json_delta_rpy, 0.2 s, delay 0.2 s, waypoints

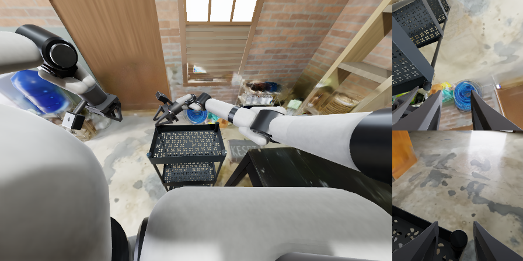R 481 243 944, -44 81 -39, 88 48 0, 36. L 404 356 1032, 19 -7 -98, 36 93 0, 31. Base. Camera 64 61 1326, 69 -1 -73, 0 -100 2

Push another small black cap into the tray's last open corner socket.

{"right": {"position": {"x": 2.1, "y": -0.1, "z": 42.3}, "rotation": {"roll": 0.1, "pitch": -1.1, "yaw": 0.2}, "grip": 0.42}, "left": {"position": {"x": 0.1, "y": 0.1, "z": -0.2}, "rotation": {"roll": 0.0, "pitch": 0.1, "yaw": 0.4}, "grip": 0.35}, "base": {"forward": 0.0, "left": 0.0, "turn_left": 0.1}}
